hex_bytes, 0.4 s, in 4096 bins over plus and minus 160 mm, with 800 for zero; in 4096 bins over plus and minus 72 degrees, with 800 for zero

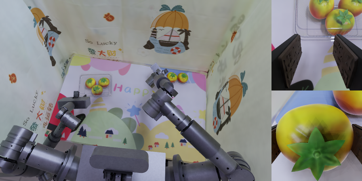R 186 1137 615, 15 89 42, 59 26 -76, 72. L -308 1046 418, 5 81 59, 100 -7 1, 36. Camera 1180, 1 91 41, 100 -1 0

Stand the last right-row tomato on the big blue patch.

8618076AA8038027F8000800800800800800800894
